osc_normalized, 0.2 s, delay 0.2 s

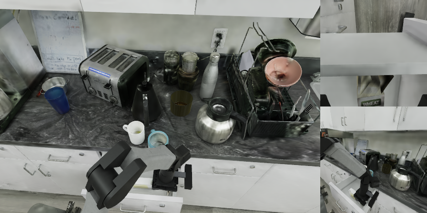R 291 -151 104, -4 8 -100, -99 -16 3, 40. Camera -2 -255 944, 65 16 -74, 24 -97 0

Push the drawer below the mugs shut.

[-0.010, -0.062, 0.202, 0.009, -0.207, -0.018, -0.07]
